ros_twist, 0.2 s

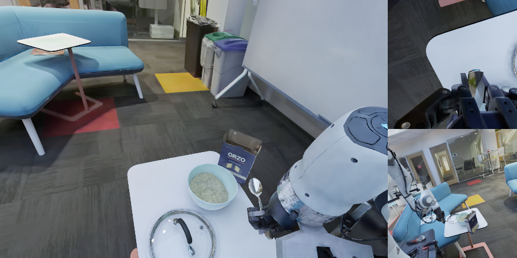R 309 344 115, 17 -14 -98, 56 83 -2, 15. Camera 226 661 546, 64 -51 -58, -55 -83 12

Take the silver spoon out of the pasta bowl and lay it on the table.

twist: {linear: {x: 0.005, y: 0.001, z: -0.124}, angular: {x: -0.01, y: 0.00, z: 0.01}}
gripper: {position: 0.000}
